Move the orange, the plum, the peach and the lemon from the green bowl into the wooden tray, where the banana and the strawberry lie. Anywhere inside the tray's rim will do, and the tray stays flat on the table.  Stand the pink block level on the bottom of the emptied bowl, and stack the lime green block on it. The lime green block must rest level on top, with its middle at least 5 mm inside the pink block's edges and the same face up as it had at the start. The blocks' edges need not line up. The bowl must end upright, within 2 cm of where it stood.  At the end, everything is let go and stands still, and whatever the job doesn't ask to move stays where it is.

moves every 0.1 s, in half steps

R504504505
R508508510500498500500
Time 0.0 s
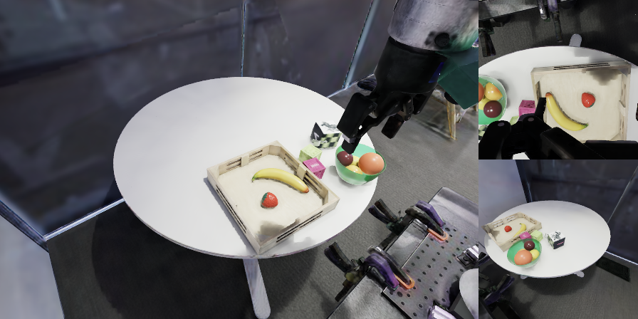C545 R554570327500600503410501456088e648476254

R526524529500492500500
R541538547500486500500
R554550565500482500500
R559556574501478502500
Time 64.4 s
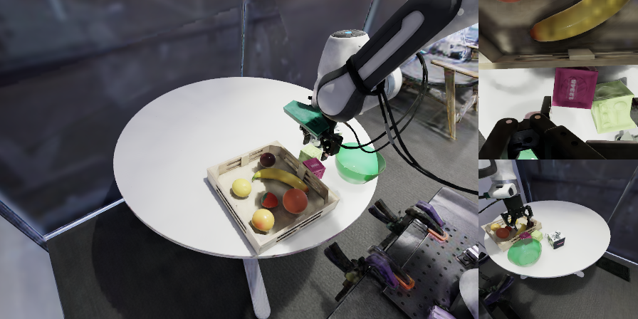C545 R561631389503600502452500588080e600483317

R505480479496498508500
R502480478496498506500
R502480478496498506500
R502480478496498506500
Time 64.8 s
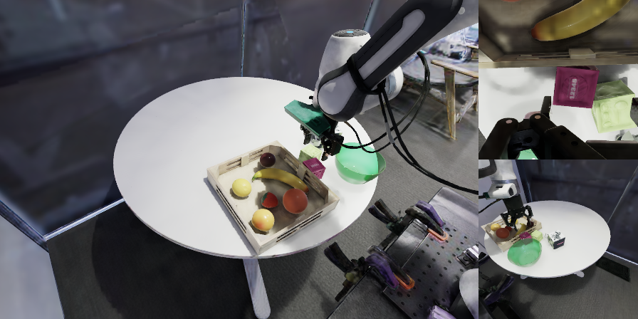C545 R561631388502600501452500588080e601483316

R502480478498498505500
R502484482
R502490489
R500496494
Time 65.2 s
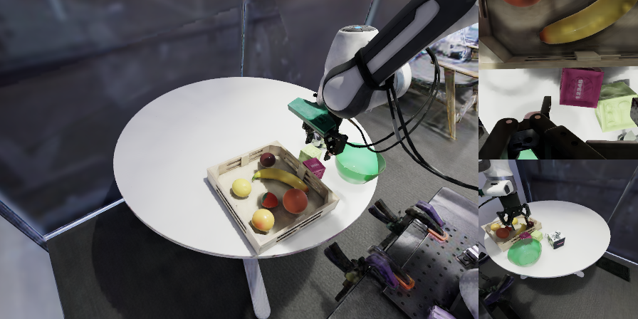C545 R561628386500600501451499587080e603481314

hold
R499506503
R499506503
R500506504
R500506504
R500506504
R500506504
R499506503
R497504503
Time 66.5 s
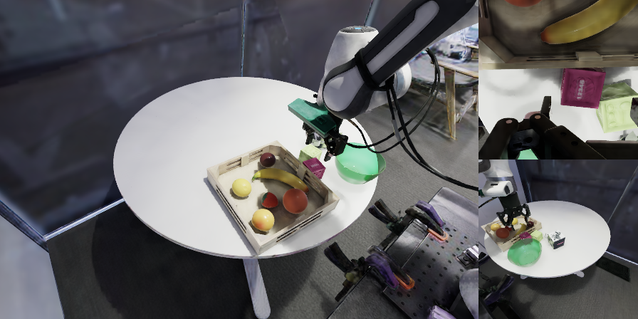C545 R561629386500600500451500587080e603481314

hold
hold
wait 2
R500504500500502500492
R498512501500504500492
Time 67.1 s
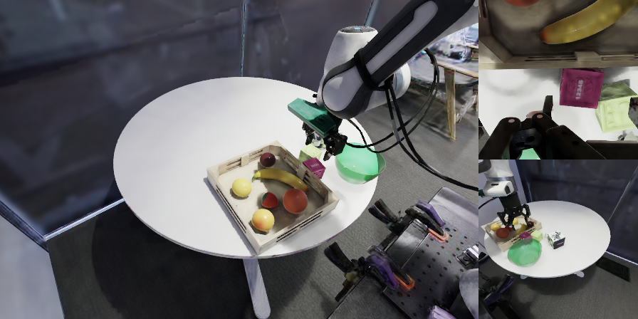C545 R561629386500600500451500587074e603481315

R497540503500514500494
R494562507500520500500
R493562509500520500500
R493566511503514501500
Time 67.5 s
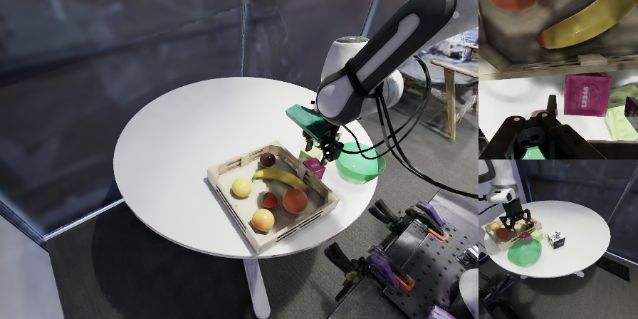C545 R561636385501600498457502590071e599484318

R494560513504510500500
R496554512505506502500
R496546512505506502500
R495534510505504502500
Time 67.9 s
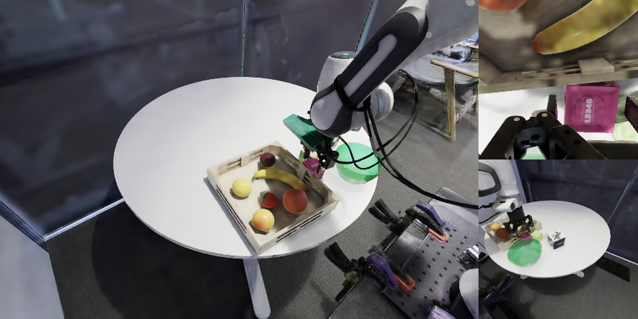C545 R561643385501600498460502592071e595488322

R497528510
R497522510
R498520507
R498520507
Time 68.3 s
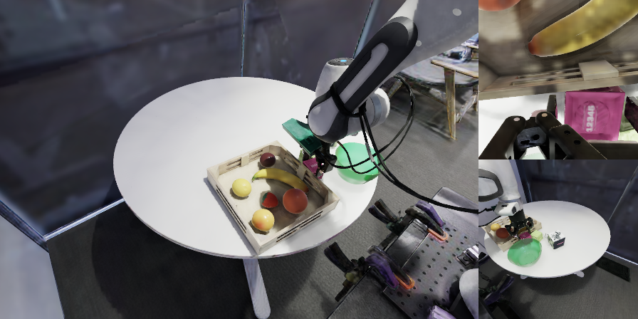C545 R561647385502600498460502592071e594491324

R498522507
R498518507
R499512509
R499506509
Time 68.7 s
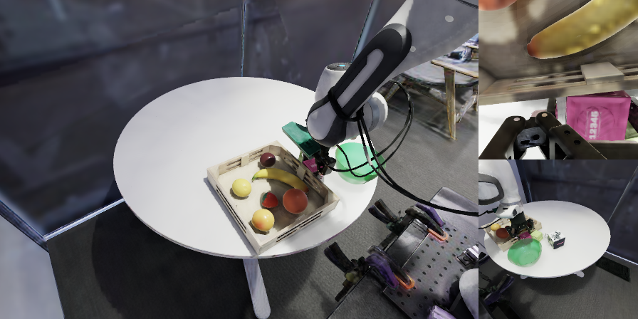C545 R561649385502600498461502592071e593492325

R499502509
R499500509
R500500504
hold
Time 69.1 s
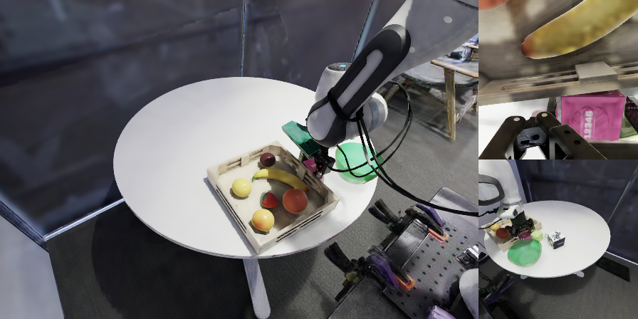C545 R561649387501600500461500592071e593492325

hold
hold
R503500497
R503500497
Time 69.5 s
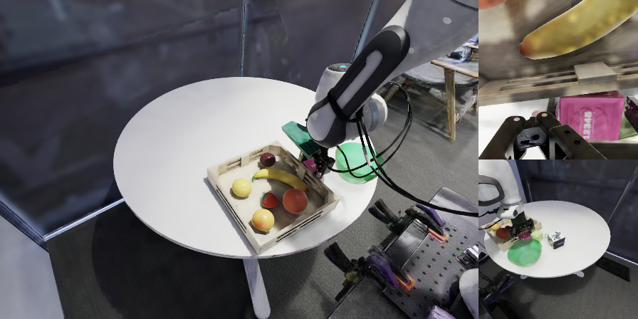C545 R561649387500600500461500592071e593492326

R503498497
hold
hold
hold
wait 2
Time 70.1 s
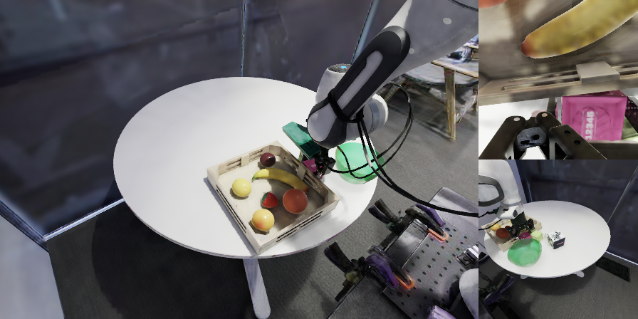C545 R561650386500600500461500592071e593492326

R501498497500500500460
R501498497500500500460
R501498497500500500460
R501496497500500500460
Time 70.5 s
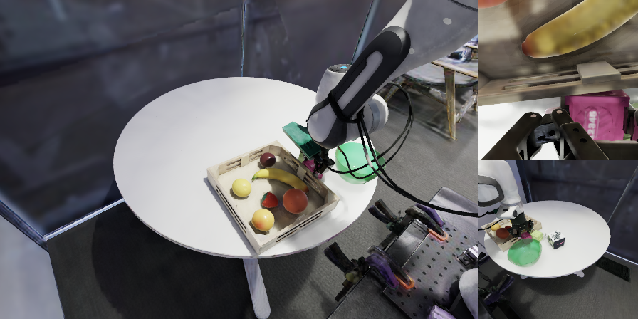C545 R561650386500600500461500592049e593492326

R499496498500500500460
R499498498500500500460
R499498498500500500460
R499498498500500500460
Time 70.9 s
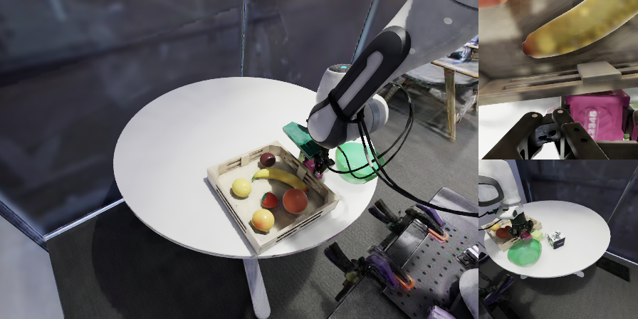C545 R561650386500600500461500592048e593492325

R501486497
R503474497
R505460496
R507450495
R517416494
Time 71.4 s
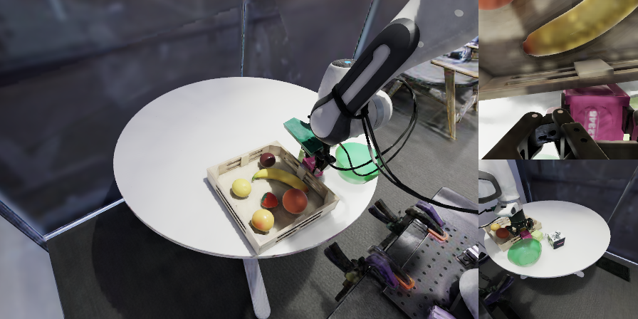C545 R561645386499600502461498592048e596489323

R527384492
R540374492
R547376489
R566400488
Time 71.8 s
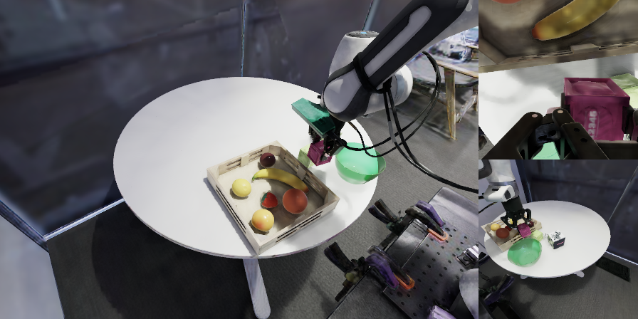C545 R565629387498600502460498592048e603481315

R582424487
R598456487496502495490
R605478491496500495490
R605490495496498495490
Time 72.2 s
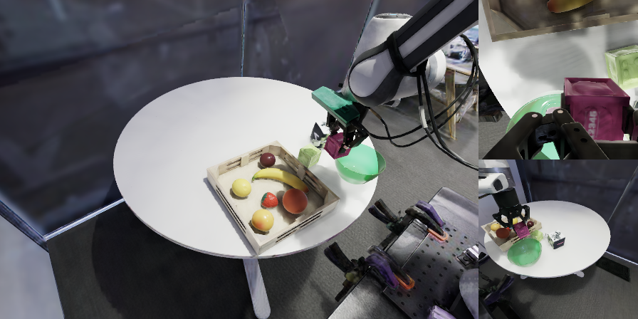C545 R577623386498600501462498592048e612476309

R582494497
R568494500
R556494503
R553494504
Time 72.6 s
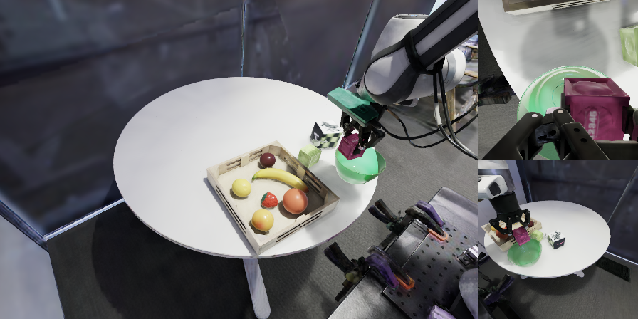C545 R586623386499600500461500592048e615475308

R549496505
R545494507
R537494508
R532494507
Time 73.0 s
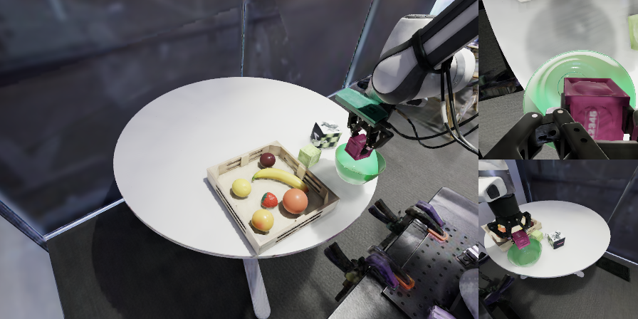C545 R591623386499600499461500592048e617474308

R531494508
R531496510
R531496510
R525494510
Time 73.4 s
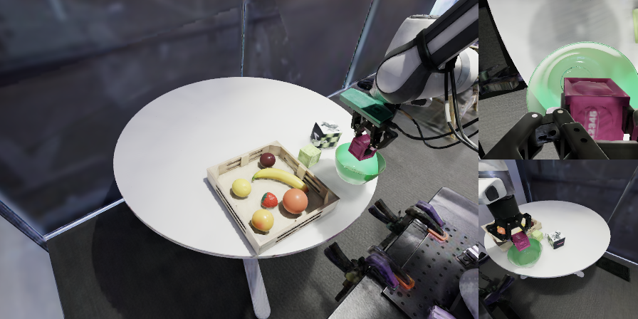C545 R594623385499600499461501592048e618474308

R521494509
R514494510
R512494510
R512494510
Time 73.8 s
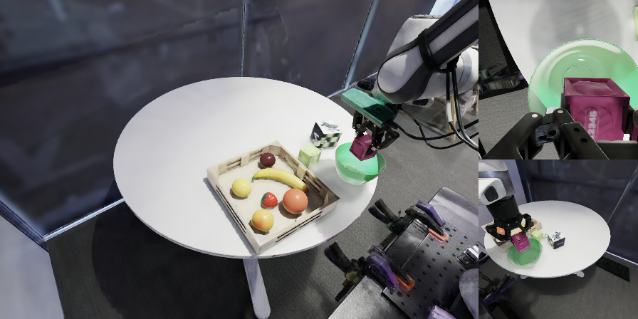C545 R595623385499600499461501592048e618474308

R513494512
R510496511
R507496508
R502498506
